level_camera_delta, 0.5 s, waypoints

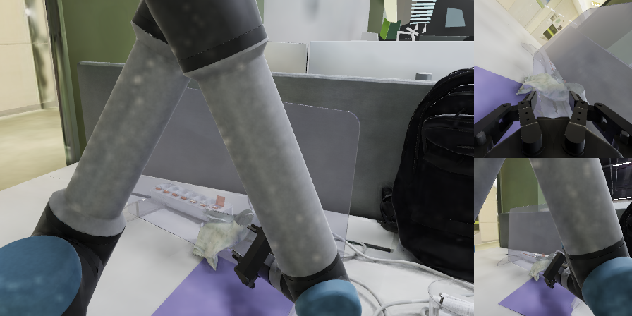R 19 452 805, -45 13 88, 54 -75 38, 53. Camera 555, 0 31 95, 100 0 0

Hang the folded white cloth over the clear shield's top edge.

R508494522523491448500
